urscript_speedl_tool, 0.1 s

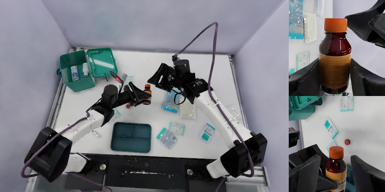R 48 639 344, -57 61 55, 71 70 -4, 49. L 12 675 284, 85 24 47, 27 -96 1, 44. Camera 866, 0 92 39, 100 0 0

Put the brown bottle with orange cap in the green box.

speedl(in_tool([0.020, 0.003, -0.025, 0.00, 0.00, 0.00]), a=5) # right
rq_move(118) # right
speedl(in_tool([0.000, 0.000, 0.000, 0.00, 0.00, 0.00]), a=5) # left
rq_move(255) # left
